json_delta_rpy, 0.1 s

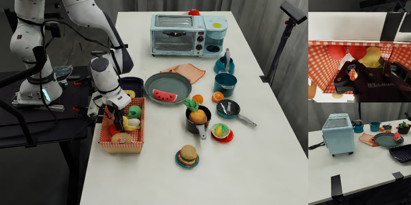R 369 -317 29, 16 -3 -99, 15 99 -1, 75. Camera 372 -1124 924, 12 72 -69, 99 -17 0

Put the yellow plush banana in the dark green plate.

{"arm": {"position": {"x": -0.7, "y": 0.0, "z": 0.0}, "grip": 0.85}}
